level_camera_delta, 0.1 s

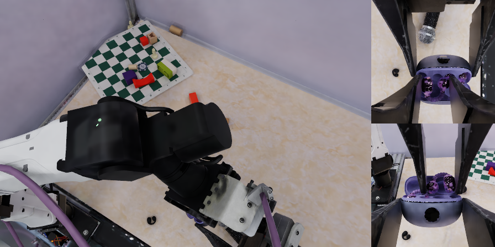R 52 474 27, -84 -14 52, 52 2 85, 65. L 43 453 44, 58 73 -36, -52 -1 -85, 29. Camera 753, 1 92 40, 100 -1 0

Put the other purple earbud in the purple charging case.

R500500500500500500459 L505502503499502501471
